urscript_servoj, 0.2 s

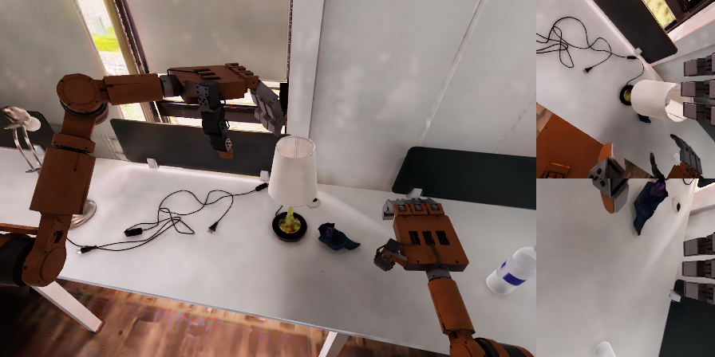R joints 79 -91 -83 -105 8 -1 -19, 486 -343 164, 0 -1 -100, -53 85 0, 108, tips -129 -34 145, -217 -156 115, -194 -188 112, -167 -214 99. L joints -142 -84 -81 81 -71 -65 -141, 594 78 457, -22 11 -97, 95 -22 -24, 115, tips -130 41 142, -208 171 111, -182 201 110, -153 225 98. Torso joints 641. Base. Camera 85 0 786, 75 0 -66, 0 -100 0
servoj([1.3791, -1.5918, -1.4499, -1.8335, 0.1434, -0.0100, -0.3319]) # right
rq_move(13) # right
set_thumb([-0.129, -0.034, 0.145]) # right
set_index([-0.217, -0.156, 0.115]) # right
set_middle([-0.194, -0.188, 0.112]) # right
set_ring([-0.167, -0.214, 0.099]) # right
servoj([-2.4827, -1.4623, -1.4061, 1.4079, -1.2307, -1.1384, -2.4672]) # left
rq_move(13) # left
set_thumb([-0.130, 0.041, 0.142]) # left
set_index([-0.208, 0.171, 0.111]) # left
set_middle([-0.182, 0.201, 0.110]) # left
set_ring([-0.153, 0.225, 0.098]) # left
set_torso([0.641])
set_base([0.000, 0.000, 0.0000])

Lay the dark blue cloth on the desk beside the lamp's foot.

halt
